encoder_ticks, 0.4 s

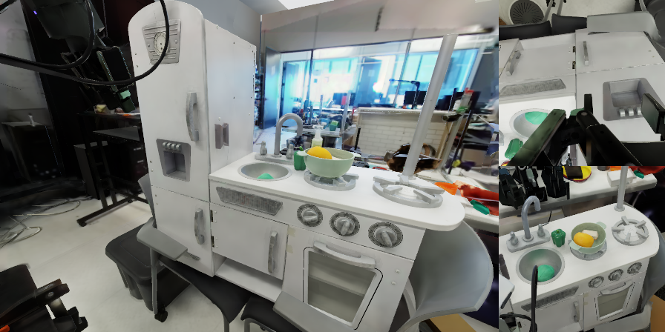R joints 0 -14 18 -140 2 148 15, 524 165 190, 37 6 -93, -7 100 4, 54. Camera 349 -269 209, 77 55 -32, 59 -81 2
2047,1894,2256,461,2068,3731,2215,54

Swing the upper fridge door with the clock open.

2019,2021,2240,542,1999,3862,2145,46
